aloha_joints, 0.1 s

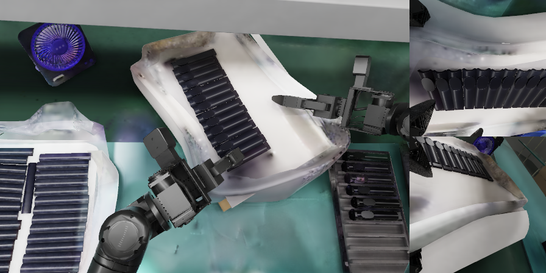R joints -21 -28 14 -88 -61 59 13, 526 -108 109, 45 70 -55, 34 -71 -62, 92. L joints 18 23 -8 -127 105 36 53, 339 55 114, 47 -52 -71, 31 -66 69, 92. Camera 143 203 822, 35 -14 -93, -4 -99 13
[0.310, 0.399, -0.143, -2.222, 1.834, 0.636, 0.917, 1.00, -0.370, -0.490, 0.236, -1.544, -1.063, 1.030, 0.227, 1.00]

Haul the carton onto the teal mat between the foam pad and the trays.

[0.333, 0.385, -0.151, -2.254, 1.846, 0.639, 0.894, 1.00, -0.346, -0.474, 0.234, -1.595, -1.083, 1.066, 0.255, 1.00]
